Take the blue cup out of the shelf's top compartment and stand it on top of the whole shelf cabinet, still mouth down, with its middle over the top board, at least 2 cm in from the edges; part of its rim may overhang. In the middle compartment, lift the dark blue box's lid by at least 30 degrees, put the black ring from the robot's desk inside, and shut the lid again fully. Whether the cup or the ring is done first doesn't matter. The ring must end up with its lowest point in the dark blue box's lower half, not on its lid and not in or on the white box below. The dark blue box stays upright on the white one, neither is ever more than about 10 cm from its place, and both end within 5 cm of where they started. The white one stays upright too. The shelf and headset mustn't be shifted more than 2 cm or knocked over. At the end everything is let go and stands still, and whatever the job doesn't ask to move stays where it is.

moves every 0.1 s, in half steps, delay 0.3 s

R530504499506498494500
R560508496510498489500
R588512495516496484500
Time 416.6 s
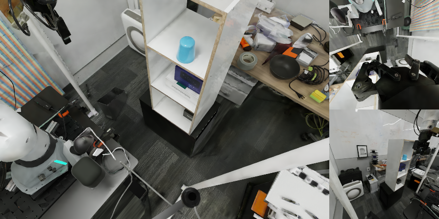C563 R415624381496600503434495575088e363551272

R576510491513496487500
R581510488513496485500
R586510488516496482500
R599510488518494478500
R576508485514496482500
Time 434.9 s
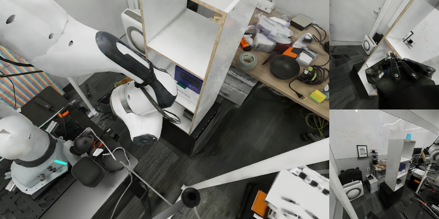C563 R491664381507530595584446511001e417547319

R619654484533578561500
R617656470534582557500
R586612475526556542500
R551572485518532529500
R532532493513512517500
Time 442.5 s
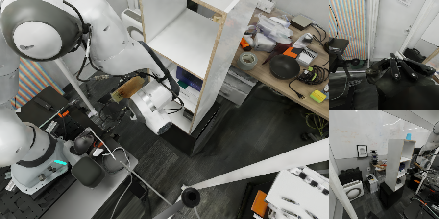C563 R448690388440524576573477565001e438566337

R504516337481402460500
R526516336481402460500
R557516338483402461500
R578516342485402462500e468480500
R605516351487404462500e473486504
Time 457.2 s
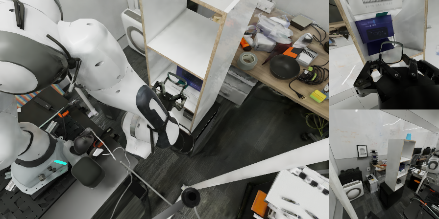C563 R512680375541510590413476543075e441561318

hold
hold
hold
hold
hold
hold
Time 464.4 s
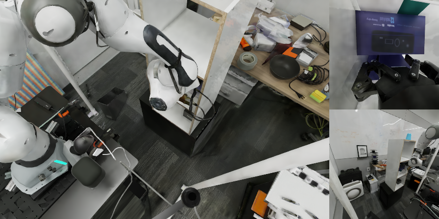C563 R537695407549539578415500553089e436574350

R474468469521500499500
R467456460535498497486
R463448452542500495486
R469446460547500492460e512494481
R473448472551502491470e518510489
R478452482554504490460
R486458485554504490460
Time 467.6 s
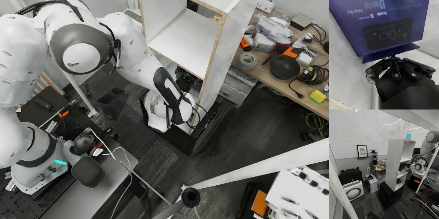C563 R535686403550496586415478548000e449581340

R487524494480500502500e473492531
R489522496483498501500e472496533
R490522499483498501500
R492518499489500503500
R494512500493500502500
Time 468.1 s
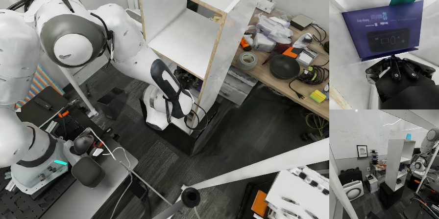C563 R534691402550508586416483551000e446578342

R497506497
R497506497
R497506497
R497506497
R497506497
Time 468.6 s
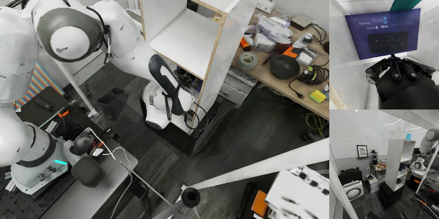C563 R533692403549512586415486551000e444578345

R497506497
R497506497
R497506497
R499506497
R499506497
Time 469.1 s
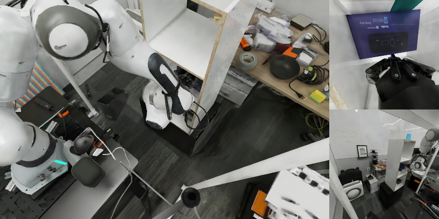C563 R533692402549514586415487551000e443577345

R498506499
R498506499
R498506499
R498494499
R497482497
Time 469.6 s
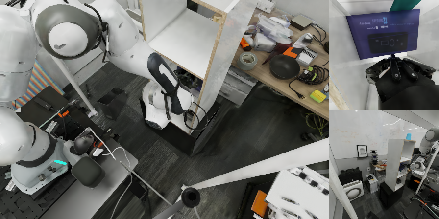C563 R533692402550513586415486551000e443577346

R488474486500500500514
R479464474500500500514
R462458456500500500536e471454484
R449454444501498498526e467448479
R455454458503496497525
R448452458506496496540
R446452458506494494530
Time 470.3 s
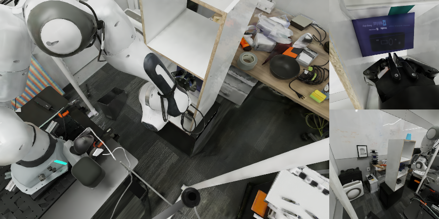C563 R530692397551516584417486553020e441574345

R446454458504494493521
R452454459505494491535e475468486
R458454468505494491526e475472492
R464458480505494491524
R470462490505494491515
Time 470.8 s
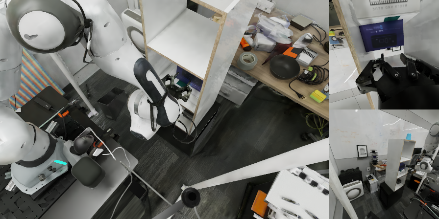C563 R521690387551518584417484554064e437569342

R477464495505494491506
R482464496506494489500e485490501
R487464496504494489500e484492505
R486466498504494489500
R487468500503494490500
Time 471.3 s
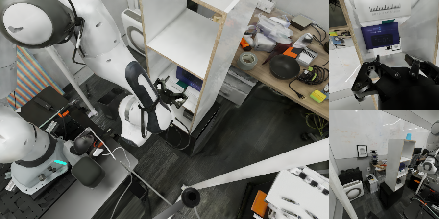C563 R515688381552518584418483554088e434566342

R493470502505494491500
R499470504505494491500e492498506
R502468507505494491500e492498504
R503470511505494491500
R504474514504494493500
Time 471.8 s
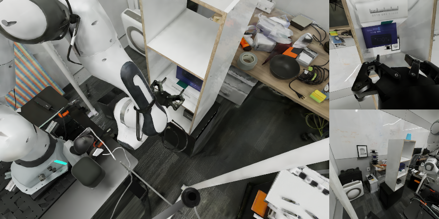C563 R512687378552518584417484554088e432565344

R506476514506494494500
R505480510504496495500
R506486506503496497500
R505492504
R505496504
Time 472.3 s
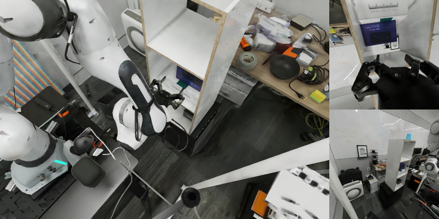C563 R511685379551515585416485553088e431565344

R504498501
R502500501
hold
hold
hold
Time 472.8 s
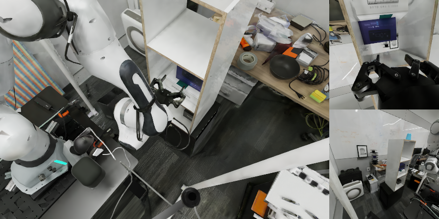C563 R512683380550514586415486551088e431565344

hold
hold
hold
hold
hold
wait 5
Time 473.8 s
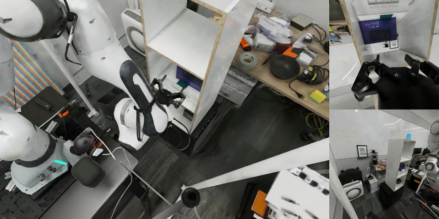C563 R512683379550514586415486551088e432565344

hold
hold
hold
hold
hold
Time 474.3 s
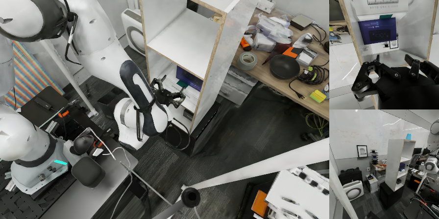C563 R512683379550514586415486551088e432565344

hold
hold
hold
hold
hold
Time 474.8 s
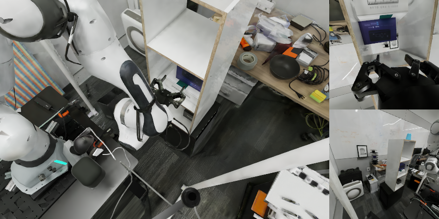C563 R512683379550514586415486551088e432565344

done
